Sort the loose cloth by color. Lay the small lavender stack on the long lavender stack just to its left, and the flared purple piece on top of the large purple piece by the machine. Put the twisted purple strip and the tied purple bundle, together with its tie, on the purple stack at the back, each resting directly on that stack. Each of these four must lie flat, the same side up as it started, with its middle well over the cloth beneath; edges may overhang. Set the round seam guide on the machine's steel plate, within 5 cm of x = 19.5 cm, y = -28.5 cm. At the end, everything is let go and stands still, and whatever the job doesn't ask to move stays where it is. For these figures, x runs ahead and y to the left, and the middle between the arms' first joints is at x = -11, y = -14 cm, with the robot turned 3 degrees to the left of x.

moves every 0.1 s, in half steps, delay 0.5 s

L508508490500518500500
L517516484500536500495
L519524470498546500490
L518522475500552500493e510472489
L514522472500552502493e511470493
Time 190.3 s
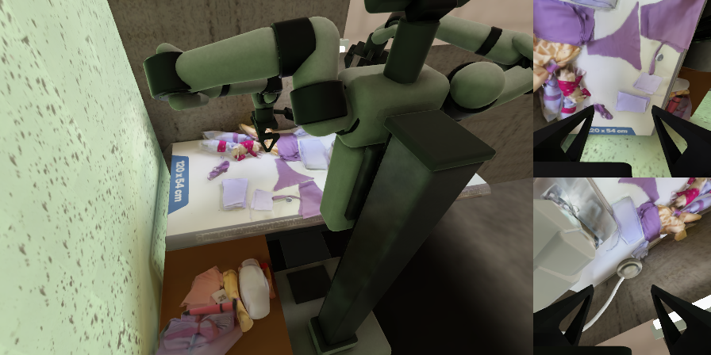C545 R576600468490596526411479541089e658568408 L497641431500600499525499403090e456555367

L512518483505552503495
L521518485504554501492
L517522479502554501495
L522526472500554500492
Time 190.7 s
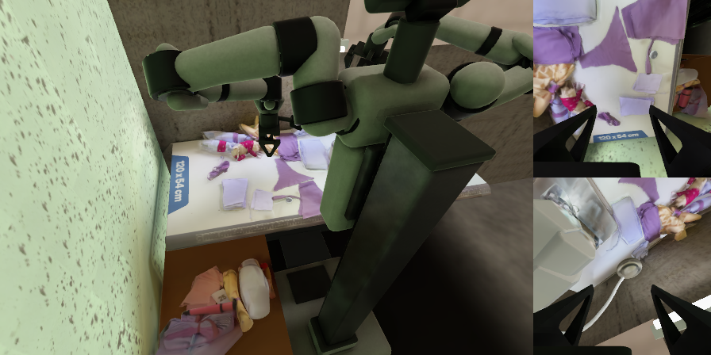C545 R576600468490596526411479541089e658568408 L501646427502600499499499400081e457553365

L521524476500554500495
L521524476502554500492e507492521
L522524474502554500495e508492525
L520520481502554501492
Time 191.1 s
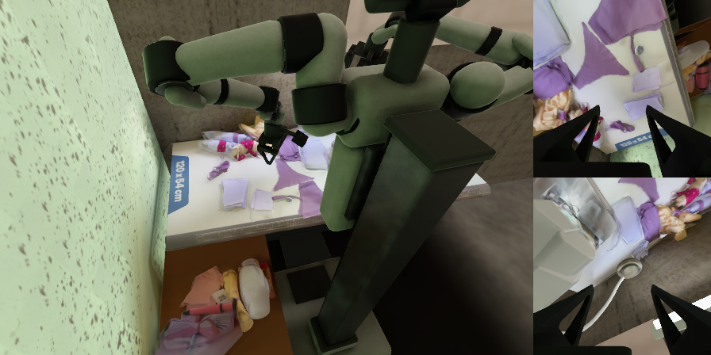C545 R576600468490596526411479541089e658568408 L505651422500600500462500407070e458550364

L521522485502554501495
L521524478502554501492
L525526469500554500495
L524532471500554500492
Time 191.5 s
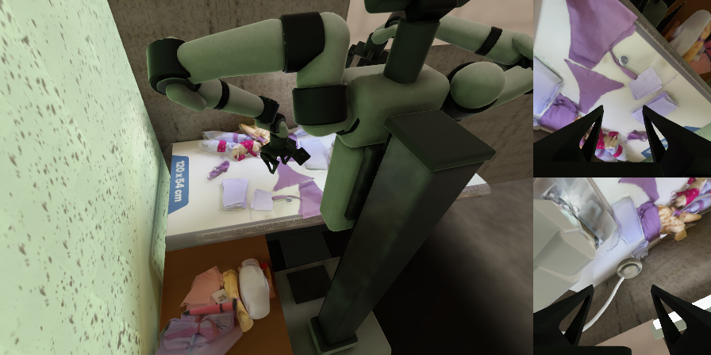C545 R576600468490596526411479541089e658568408 L509657415501600498430499428059e459550366

L522538474502554500495
L522550474500538500500
L520562474498522499500
L513540484498510499500
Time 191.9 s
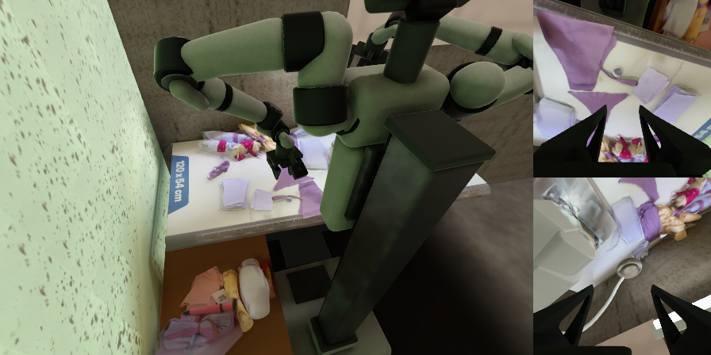C545 R576600468490596526411479541089e658568408 L514662411500600500408500460048e460552371

L506512492
hold
hold
hold
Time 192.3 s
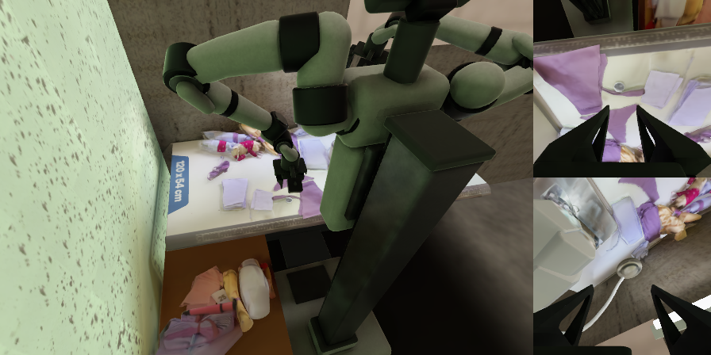C545 R576600468490596526411479541089e658568408 L518670406500600501401500489042e461556377

L501516504
L503532505
L505536503
L506524500
L502518501
L500518502
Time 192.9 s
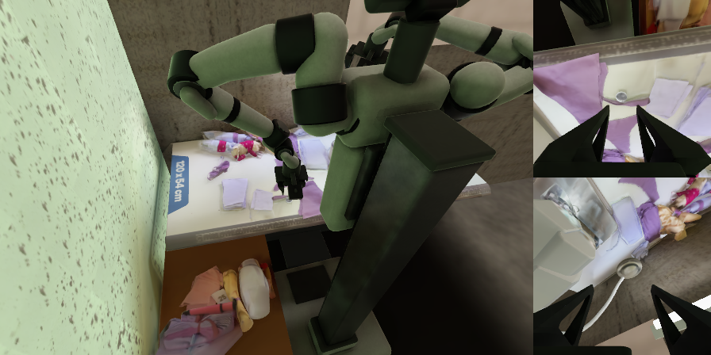C545 R576600468490596526411479541089e658568408 L519674404500600500400500491042e461560379

L503518503
L503514503
L501512504
L501508504
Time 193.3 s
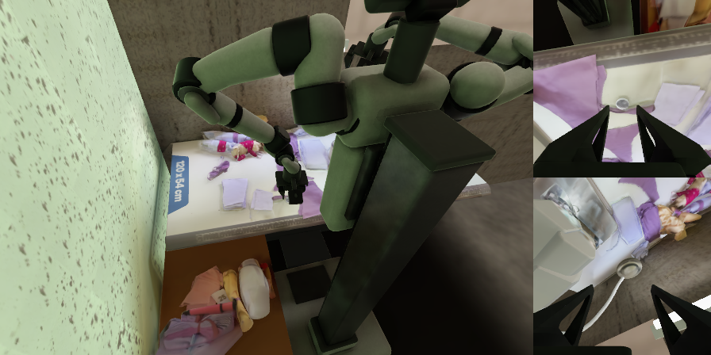C545 R576600468490596526411479541089e658568408 L519680404500600499400500492042e462565382

L501508504
L501510504
L499510504
L501506504502500500495
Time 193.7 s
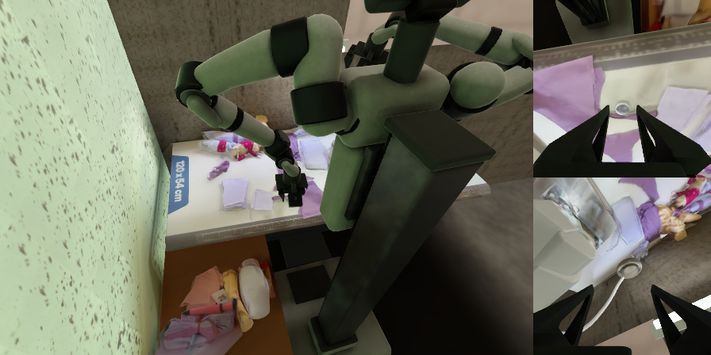C545 R576600468490596526411479541089e658568408 L519683404500600499400500492042e463567383

L501502504502500500495
L501500504500500500492
L500500502500500500492
L501500504500500500492
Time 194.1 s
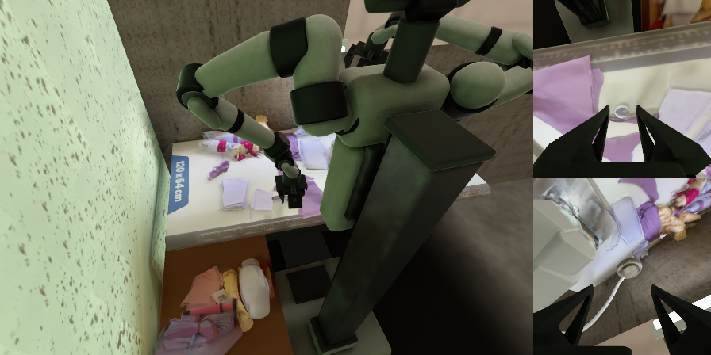C545 R576600468490596526411479541089e658568408 L519685404500600499400500492042e463569384

L500502500500500500492
L500502500500500500492
L500500498500500500492
L500500500500500500492
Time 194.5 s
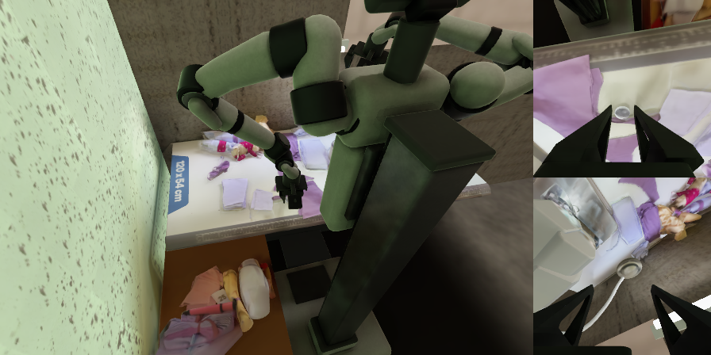C545 R576600468490596526411479541089e658568408 L519685404500600500400500492031e463569384

L500500500500500500495
L500500500500500500506
hold
hold
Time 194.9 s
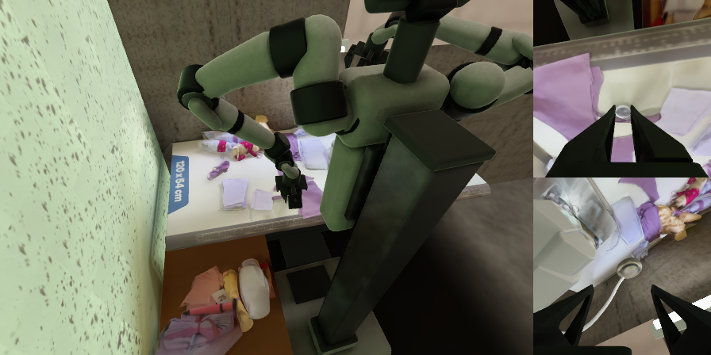C545 R576600468490596526411479541089e658568408 L519685405500600500400500492022e463569384

hold
hold
L502472500
L502444501
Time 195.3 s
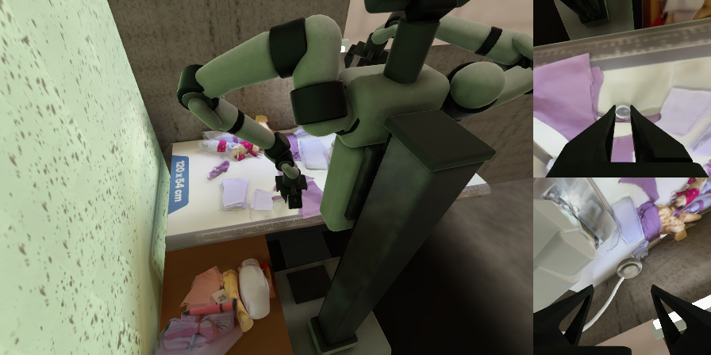C545 R576600468490596526411479541089e658568408 L519685405500600500400500492022e463569384

L522418521
L532412537
L545430549
L548452546
L551464539
L553464538
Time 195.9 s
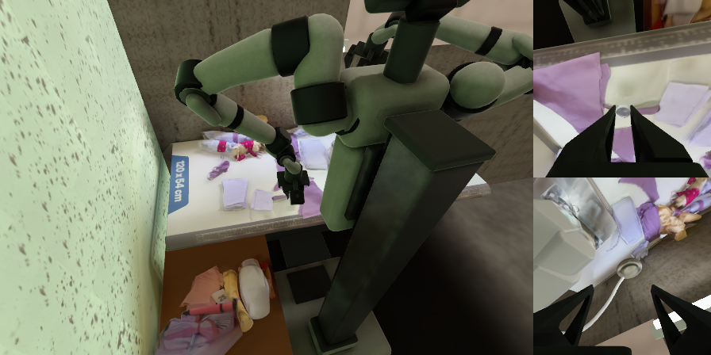C545 R576600468490596526411479541089e658568408 L521679405501600499400500492022e463565383

L553462540
L551462541
L549464541
L548466544
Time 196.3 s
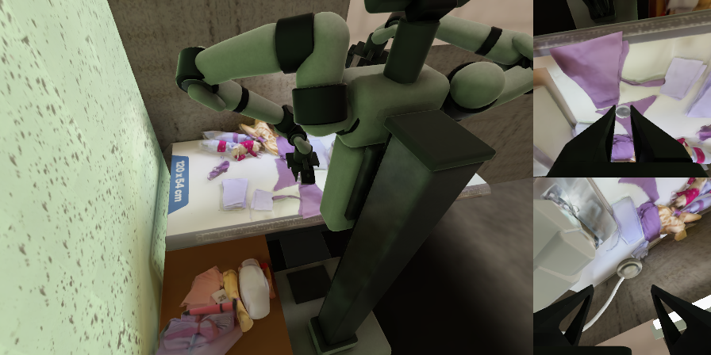C545 R576600468490596526411479541089e658568408 L529667414500600500400500491022e464561387

L546468544
L550474545500500498500
L553478547
L552482543501500498500
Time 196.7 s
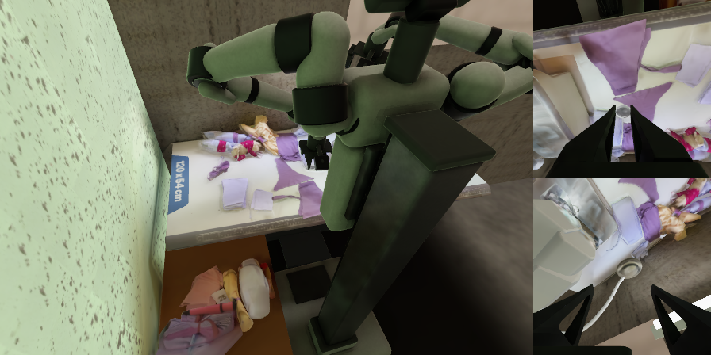C545 R576600468490596526411479541089e658568408 L540659422501600499400501491022e468562394

L557490539500500494500
L556498544500498494500
L557500546500498494500
L555506538499498494500
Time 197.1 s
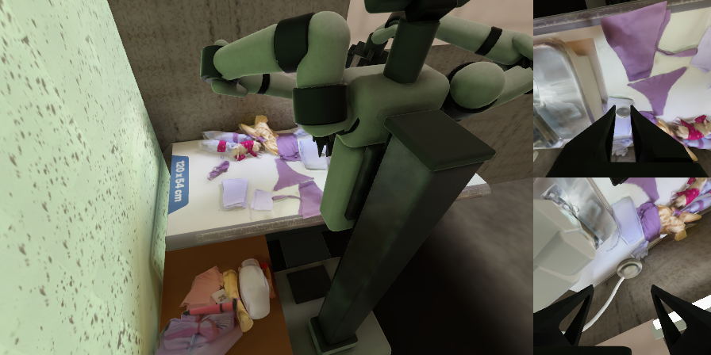C545 R576600468490596526411479541089e658568408 L550653432501600500400501491022e473564401

L547512532499498494500
L537512524499498494500
L532508521
L522504513
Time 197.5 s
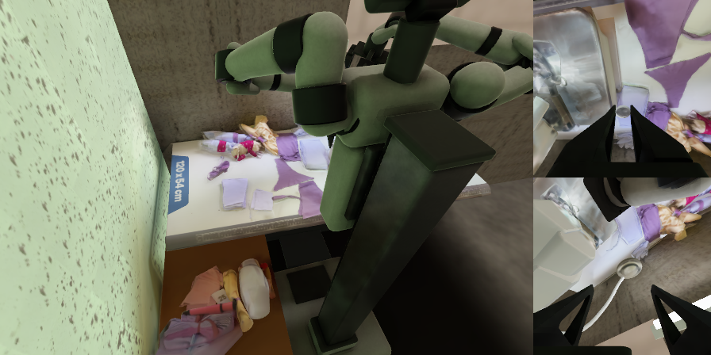C545 R576600468490596526411479541089e658568408 L560652442505600501401505489022e480568408

L514510505
L505516503
L502520501
L504516499
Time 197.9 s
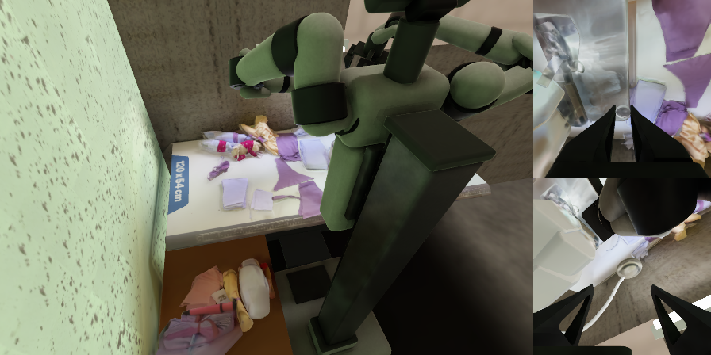C545 R576600468490596526411479541089e658568408 L568654448508600501401508487022e486573413

L504512499
L502510501501502498500
L502512500
L501514498
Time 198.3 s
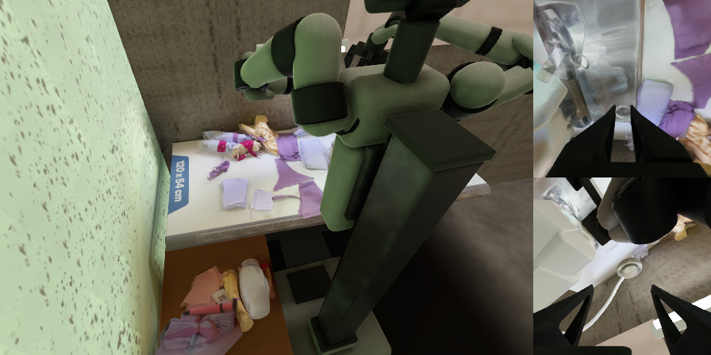C545 R576600468490596526411479541089e658568408 L571656451509600501401509486022e489575414

L501512498
L503506495500500500515
L501504496500500500515
L501502496500502500509
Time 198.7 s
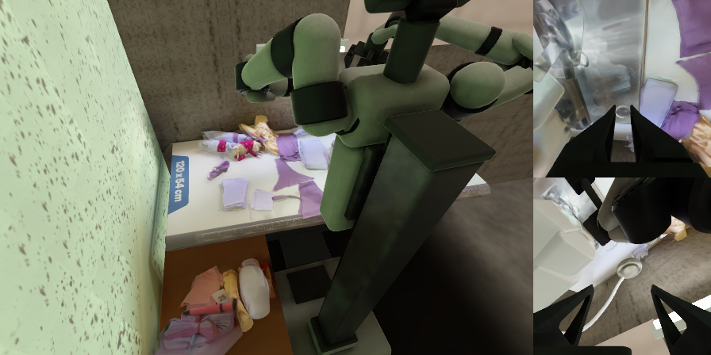C545 R576600468490596526411479541089e658568408 L571658452511599502402511486022e490577414

hold
hold
hold
hold
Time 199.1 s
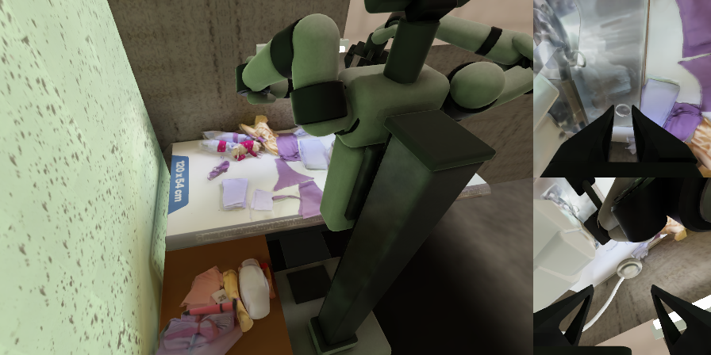C545 R576600468490596526411479541089e658568408 L572659452511599502402511486031e490577414

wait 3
L493474498
L488446493500500502500
L452450473500500508500
L416470461499498513500
L396490454498488515500
L393506444498484515500
L408512446497468511500
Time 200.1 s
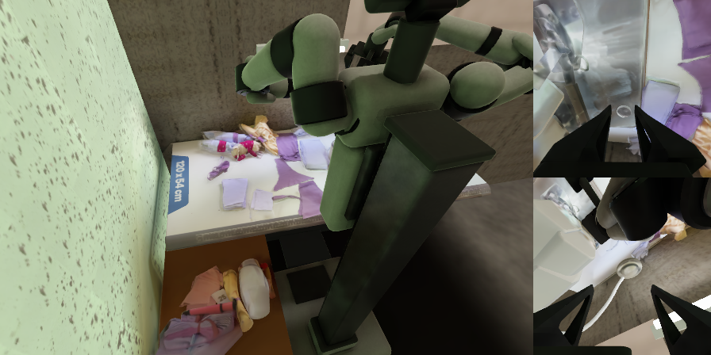C545 R576600468490596526411479541089e658568408 L572657450511599501401511488036e488576414

L421514456500454506500
L437518460499448502500
L445520462498448500500
L453520466500446500500
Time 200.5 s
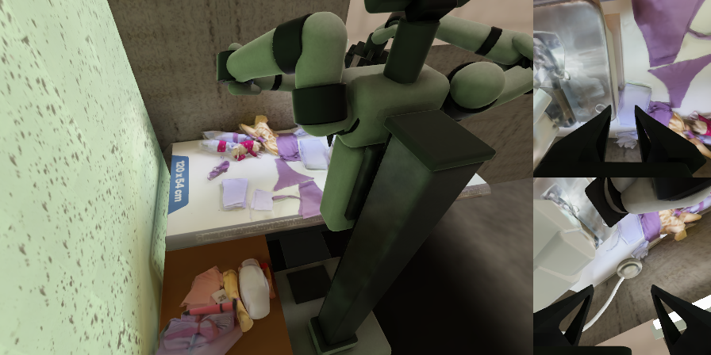C545 R576600468490596526411479541089e658568408 L560651443506600501401506486036e480568408

L453522462500448500500
L453522462500448500500
L454520464498448500500
L456520464498448499500
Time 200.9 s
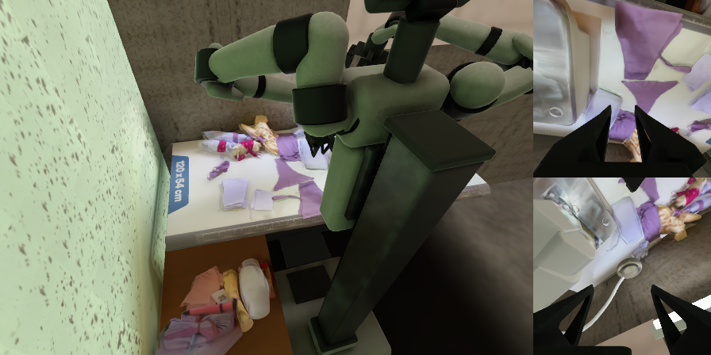C545 R576600468490596526411479541089e658568408 L543655432500600501411500455036e469564396

L455522462500446498500
L454524456498446500500
L456524455496448499500e487512466
L457526459498448499500e487514466
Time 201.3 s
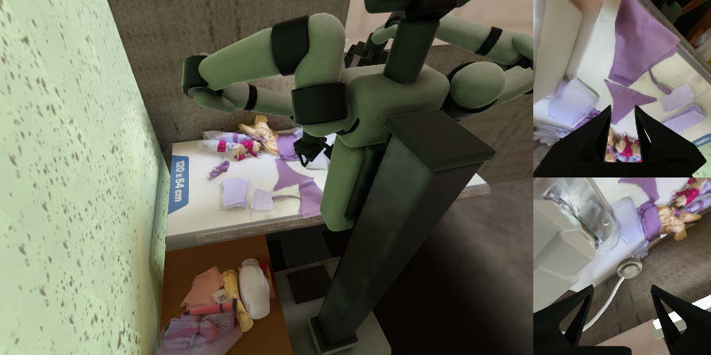C545 R576600468490596526411479541089e658568408 L535659426500600501431501428036e465565389

L453528458498448500500
L464542462496462499500
L469554473498476499500
L480536484498488500500
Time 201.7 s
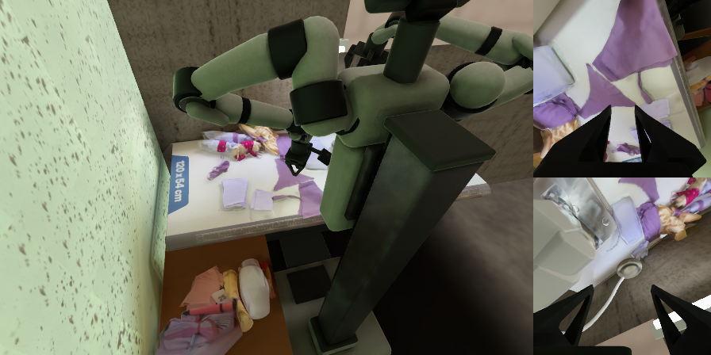C545 R576600468490596526411479541089e658568408 L524664419499600502467502406036e461569380

L489514488496496501500
L496500499
L496500501
hold
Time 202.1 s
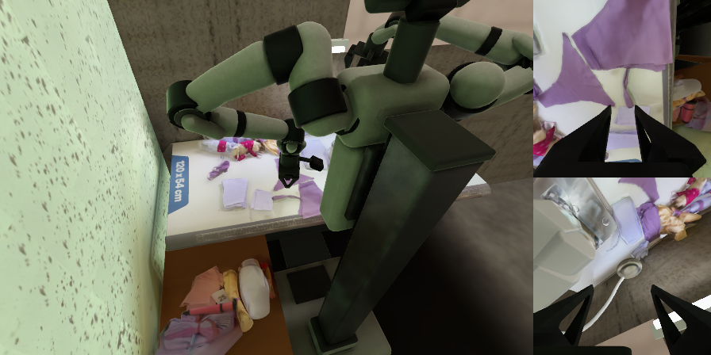C545 R576600468490596526411479541089e658568408 L517670411500600500494500400036e459573374

hold
L497518503
L495532503500496500500
L494536501
L505524497
L504518501
L503518503
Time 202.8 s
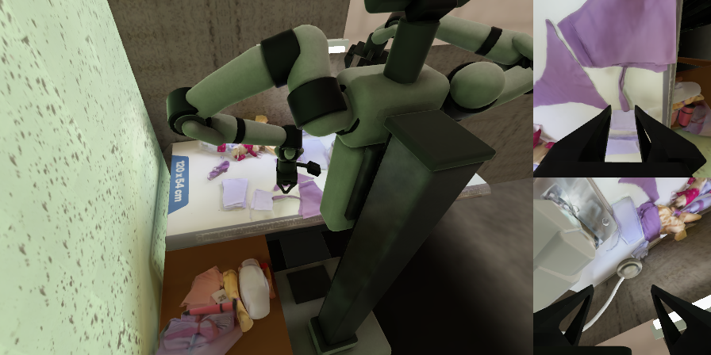C545 R576600468490596526411479541089e658568408 L515675409500600500499500400036e459576372

L502518501
L502514501
L503512503
L501508504
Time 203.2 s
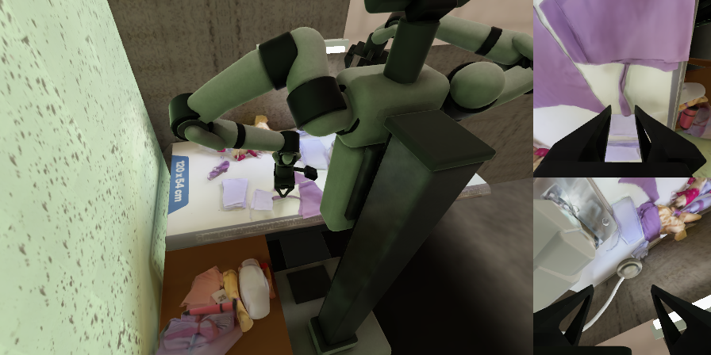C545 R576600468490596526411479541089e658568408 L514680409499600499501499400036e459579372

L500510502
L500510502
L500510502e505504511
L503506503500500500495e503500512
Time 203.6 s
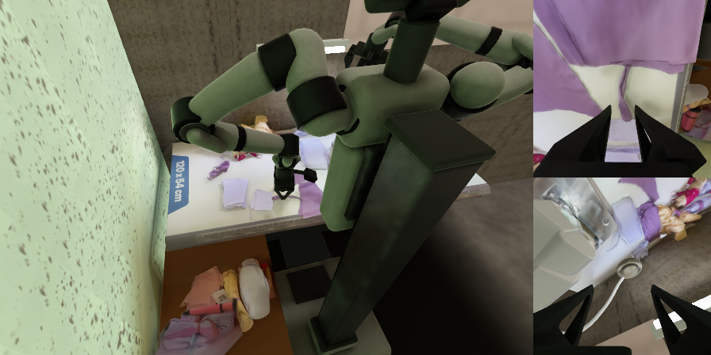C545 R576600468490596526411479541089e658568408 L514683409499600499501499400036e460581372

L500500506502500501495
L502502500500500500492
L501502498500500500492
L500502498500500500492
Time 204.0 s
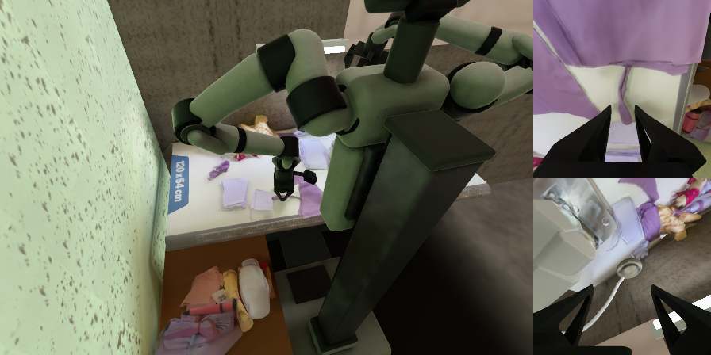C545 R576600468490596526411479541089e658568408 L514685409500600499501499400036e460582373

L501502498500500500492
L500500500500500500492
L500500500500500500493
L500500498500500500494
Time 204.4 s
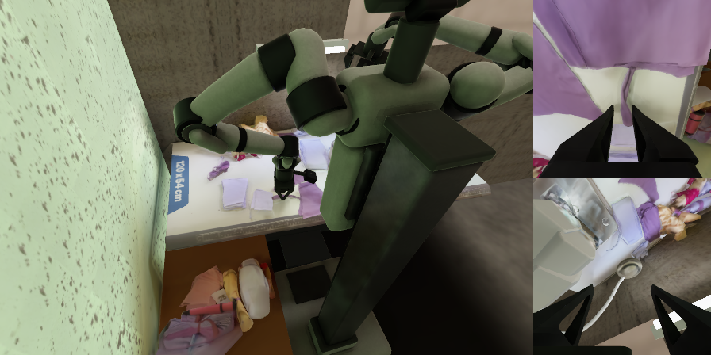C545 R576600468490596526411479541089e658568408 L514685411500600500501500400028e460583374

L500500498500500500495
L500500500500500500495
L500500500500500500506
hold
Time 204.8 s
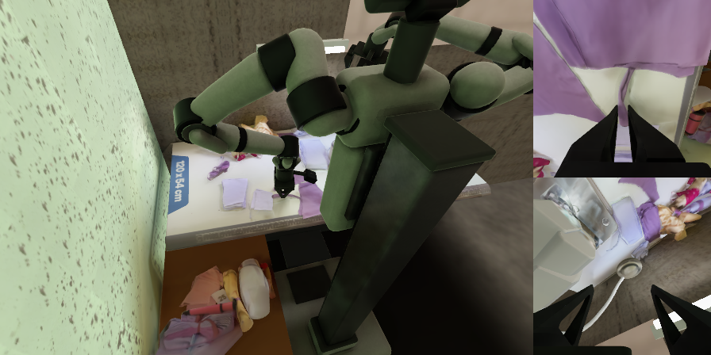C545 R576600468490596526411479541089e658568408 L514685411500600500501500400015e460583374

hold
hold
L490470500
L482442500
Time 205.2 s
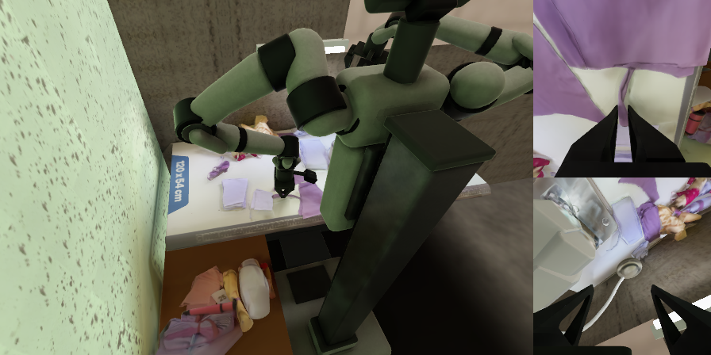C545 R576600468490596526411479541089e658568408 L514685410500600500501500400015e460583374

L479420530500492500500
L481418556500486500500
L494446576502482501500
L505478579502480501500
L521500569498482499500
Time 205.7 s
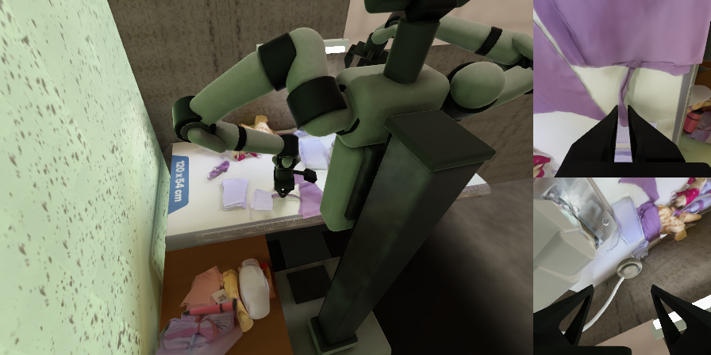C545 R576600468490596526411479541089e658568408 L514684410500600500501500400015e460581374

L516502539498490499500e513520536
L515498546500488498500
L513498563500484500500
L514496581502480500500
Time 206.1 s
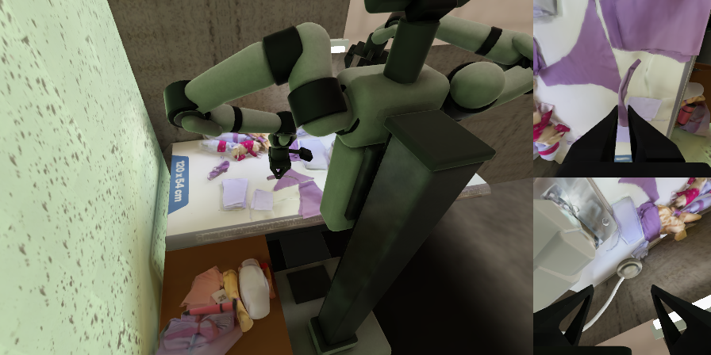C545 R576600468490596526411479541089e658568408 L509669419499600501510501400015e458572373

L520498547501488496500
L516502541500488498500
L512502557498484499500
L520500573500482498500
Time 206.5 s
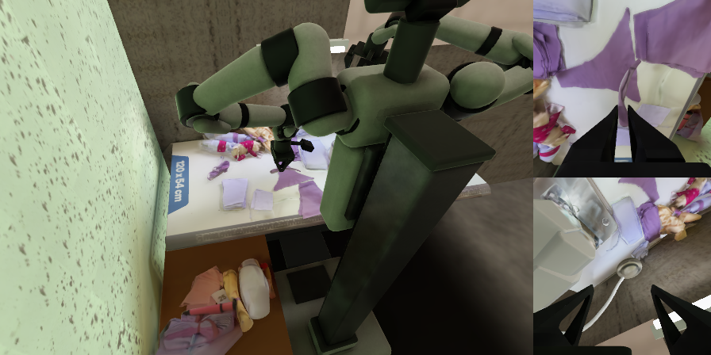C545 R576600468490596526411479541089e658568408 L512670431499600499522499403015e461579382

L519494551501488498500
L519496545500488498500
L513500559498482499500
L517496578500480498500
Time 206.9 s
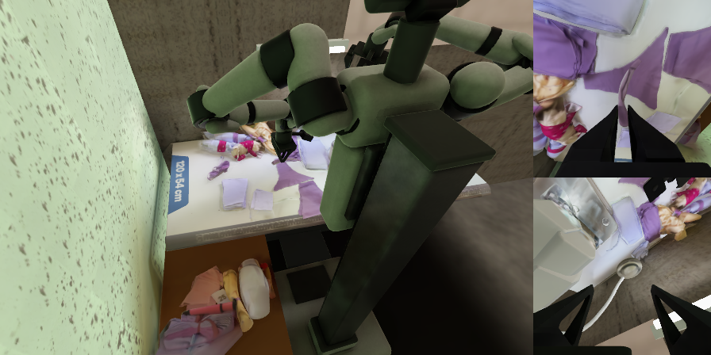C545 R576600468490596526411479541089e658568408 L513670443499600500533500406015e466584389

L520494549500488498500
L517512537500492498500
L510526541500490498500
L507526544501488498500
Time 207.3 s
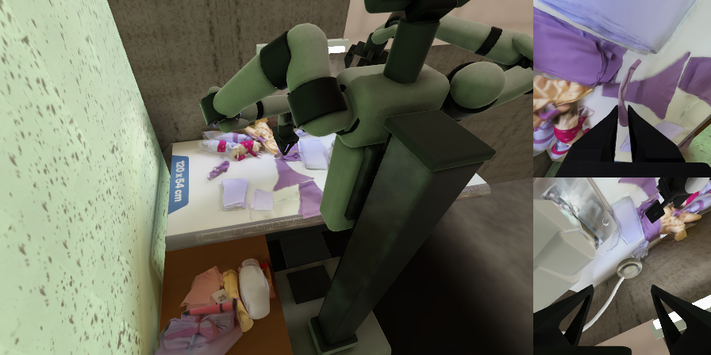C545 R576600468490596526411479541089e658568408 L515670455498600500543500410015e472588396

L518520531501492498500
L513520517e522504515
L506522509e513500509
L503518505
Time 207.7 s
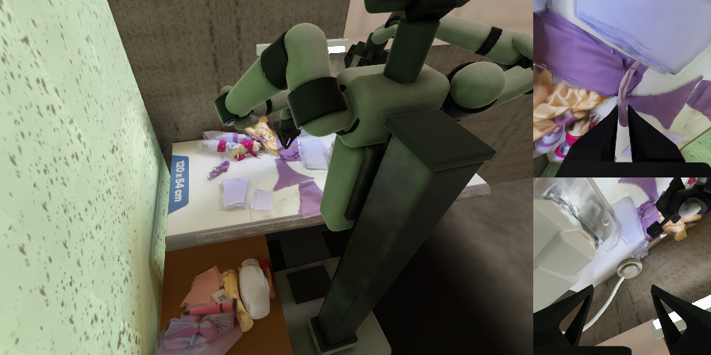C545 R576600468490596526411479541089e658568408 L518671464499600499551500414015e478591402

L501514506
L507512502
L502512501
L501512504
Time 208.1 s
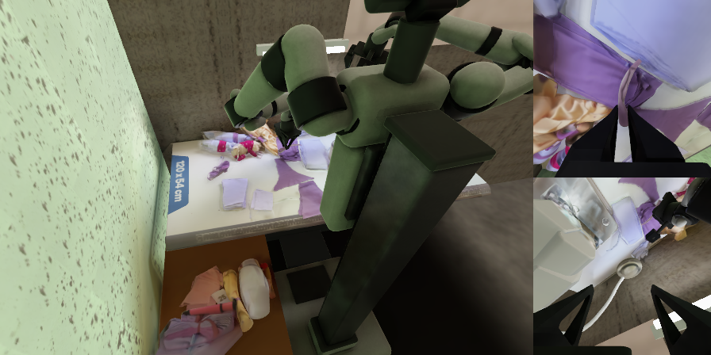C545 R576600468490596526411479541089e658568408 L519677470500600499557500418015e484594406

L501510504
L503510503
L503506503
L503502503500500500520
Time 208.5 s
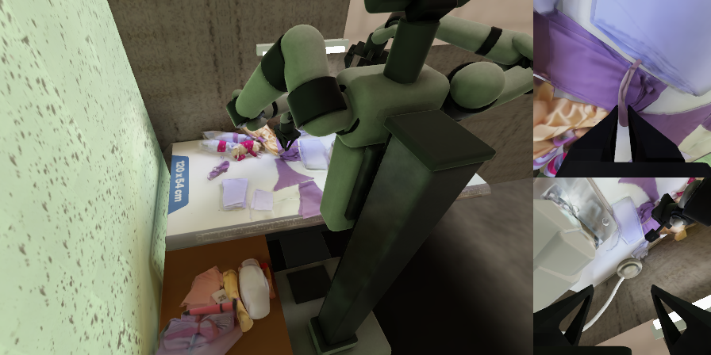C545 R576600468490596526411479541089e658568408 L519680471500600500557500418015e485595407

L503500505500500500520
L501498504500500500512
L501498504
hold
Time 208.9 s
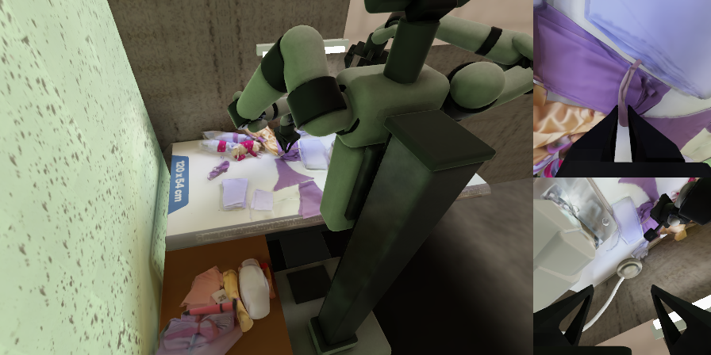C545 R576600468490596526411479541089e658568408 L519682471499600499557500418015e486596406

hold
hold
hold
hold
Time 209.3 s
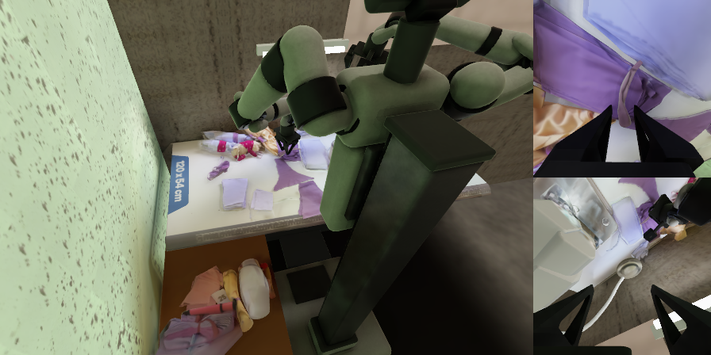C545 R576600468490596526411479541089e658568408 L519682471499600499557500418033e486596407

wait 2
L500468500
L500436500
L478408495502498500500
L452406481502496500500
L411446458500490502505
L390482447499486502505
L380502441497484503505
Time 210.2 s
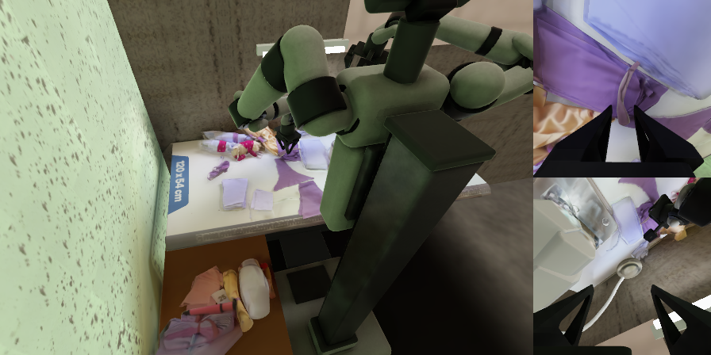C545 R576600468490596526411479541089e658568408 L520679471500600499557499418033e485595406

L384506440499484502500
L389502445500486502505
L389502443500486500500e452462430
L389502441500486500505e458458430
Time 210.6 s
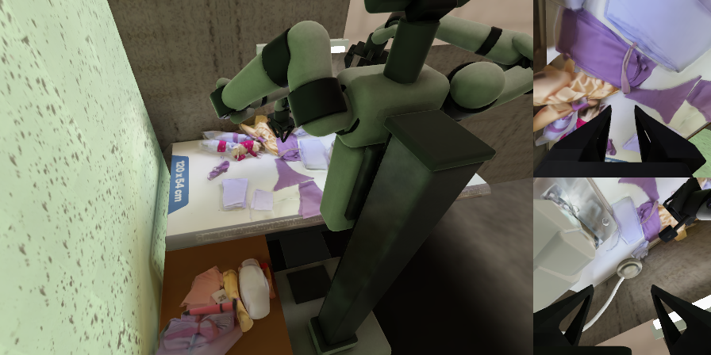C545 R576600468490596526411479541089e658568408 L510664467501600500559500419037e474586401

L385496444500486502500
L388496445500486502505
L392500440499486502500
L392506440499486502500
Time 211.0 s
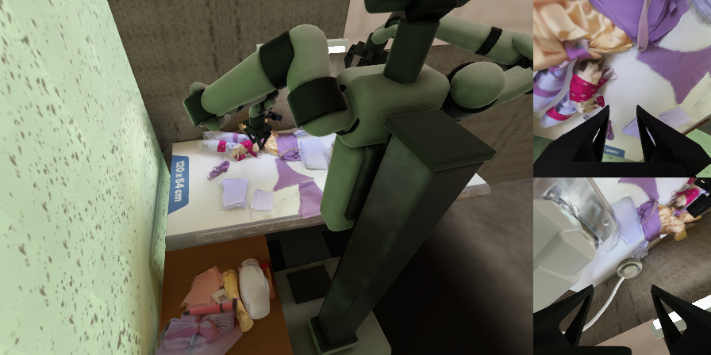C545 R576600468490596526411479541089e658568408 L488665455500600499567499425042e463581387

L393510442500486502500
L414532453499488502500
L439550464499492502500
L480536484
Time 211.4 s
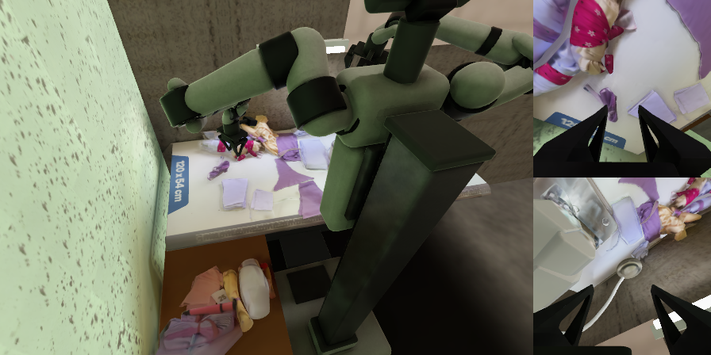C545 R576600468490596526411479541089e658568408 L465664445500600500573499432048e456573374

L497514497
L498498507
L496496507
L495496505
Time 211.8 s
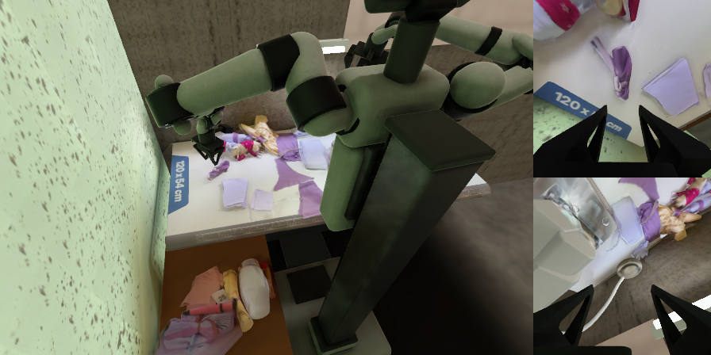C545 R576600468490596526411479541089e658568408 L446668435499600499579500438049e454569366

L495496505
L497496503
hold
hold
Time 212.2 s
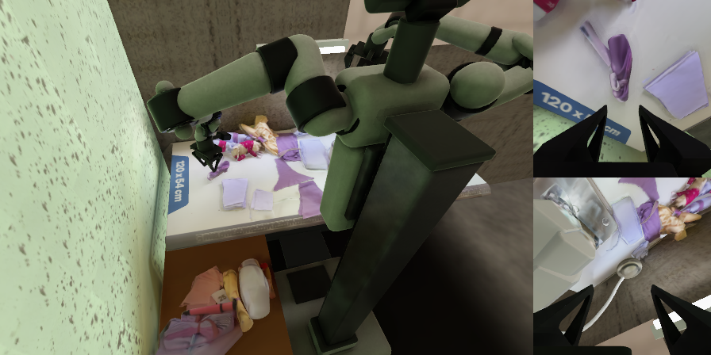C545 R576600468490596526411479541089e658568408 L446672433500600498579499439049e454571366

hold
L499520496500498500500
L498538492500496498500
L500534490
L507536488
